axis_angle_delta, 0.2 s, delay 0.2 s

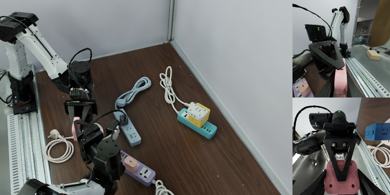R 179 -23 207, -34 94 -1, -2 -2 -100, 65. L 176 -13 208, -34 -94 -1, -94 34 2, 24. Camera 185 -572 896, 24 64 -73, 94 -35 0

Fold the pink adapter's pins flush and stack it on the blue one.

right position: 0.2 0.0 0.0; rotation: -0.13 0.26 0.96 0.3; gripper: 2.3
left position: -0.2 0.0 0.0; rotation: -0.05 -0.15 -0.99 0.5; gripper: 0.0
